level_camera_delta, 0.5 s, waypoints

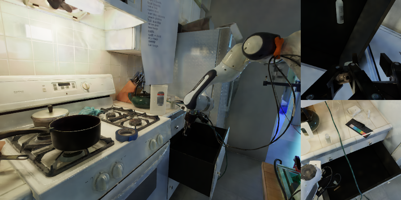R 263 448 946, -20 98 2, -16 -2 -99, 42. Camera 328, 1 21 98, 100 -5 0

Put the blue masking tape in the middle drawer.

R386337367499500486501
